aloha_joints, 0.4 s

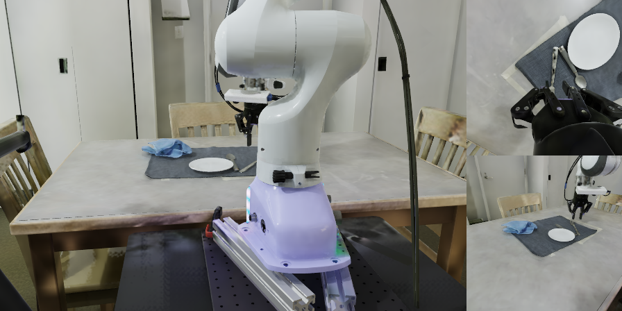R joints -11 24 5 -126 -4 151 32, 551 -55 76, 0 0 -100, 59 81 0, 40. Camera -677 201 401, 95 -14 -28, -15 -99 0
[-0.185, 0.422, 0.082, -2.207, -0.071, 2.638, 0.564, 0.45]

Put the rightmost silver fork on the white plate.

[-0.185, 0.423, 0.077, -2.206, -0.070, 2.647, 0.574, 0.45]
